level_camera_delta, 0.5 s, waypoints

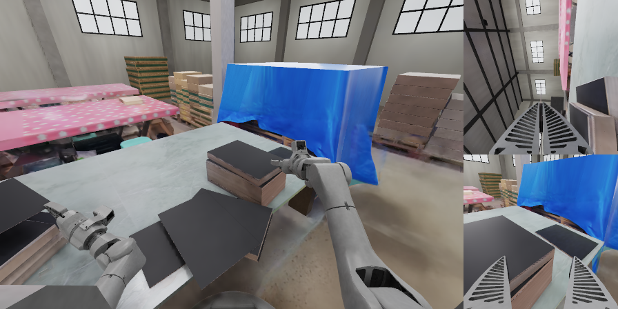R 258 439 760, 2 43 90, 100 -3 0, 119. L -631 472 492, -89 -16 42, -15 99 6, 2. Base. Camera 665, 1 47 88, 100 -1 0

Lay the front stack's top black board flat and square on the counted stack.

R500500500 L507549468495479482498 B500500500
